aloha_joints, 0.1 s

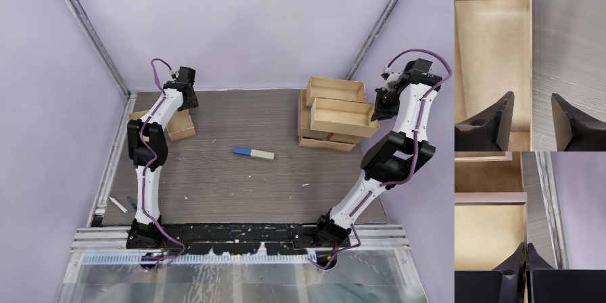R joints -30 117 121 -68 -5 -16, 399 -528 193, 42 -14 -90, -22 -97 5, 3. L joints -13 133 120 -42 -19 -26, 558 216 96, 60 20 -78, 31 -95 0, 42. Camera -113 16 856, 49 2 -87, 0 -100 -3
[-0.231, 2.327, 2.098, -0.739, -0.334, -0.445, 0.47, -0.530, 2.044, 2.115, -1.190, -0.087, -0.288, 0.03]

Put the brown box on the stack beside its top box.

[-0.236, 2.326, 2.099, -0.736, -0.343, -0.447, 0.48, -0.526, 2.031, 2.083, -1.171, -0.151, -0.303, 0.00]
